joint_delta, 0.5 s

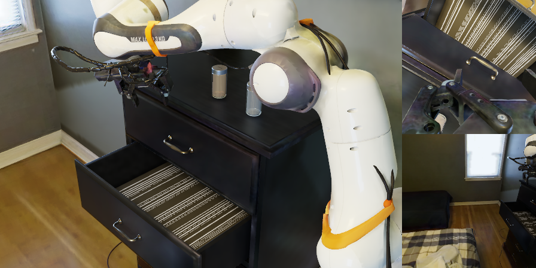R joints -3 22 12 -77 -21 93 68, 654 -2 64, -6 -28 -96, 84 50 -20, 81. Camera -290 695 678, 63 -58 -52, -68 -74 0

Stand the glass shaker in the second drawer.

R379471448578640483468506
